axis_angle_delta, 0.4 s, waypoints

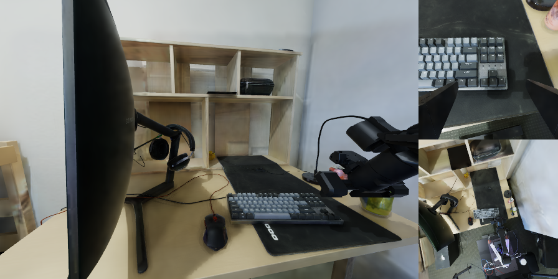R 378 -50 120, 61 -10 -79, -15 -99 0, 85. Camera 77 381 343, 98 -14 -16, -14 -99 0

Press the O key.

position: 1.4 1.6 -0.7; rotation: 0.33 0.94 0.11 4.2; gripper: 4.0
